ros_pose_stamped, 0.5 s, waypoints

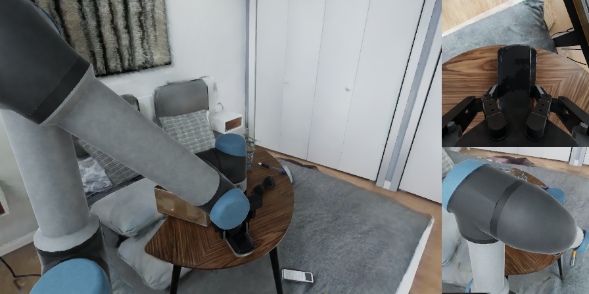R 405 -45 39, -1 0 -100, -87 49 0, 62. Camera -48 -365 599, 71 55 -45, 59 -81 -6
pose: {position: {x: 0.4055, y: -0.0449, z: 0.0386}, orientation: {x: 0.504, y: -0.864, z: -0.001, w: 0.003}}
gripper: {position: 0.0625}

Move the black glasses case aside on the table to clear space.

pose: {position: {x: 0.4051, y: -0.0446, z: 0.0260}, orientation: {x: 0.504, y: -0.864, z: -0.001, w: 0.003}}
gripper: {position: 0.0225}
